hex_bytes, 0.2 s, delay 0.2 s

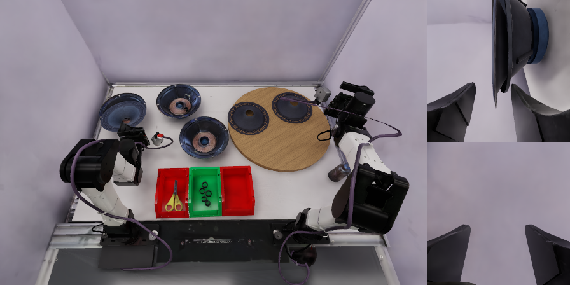R 520 584 541, 37 23 90, 12 -97 20, 70. L -363 749 509, -19 14 97, 5 99 -14, 43. Camera 856, 0 86 51, 100 0 0

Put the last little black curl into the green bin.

80080080080080080030E80080080080080080055A
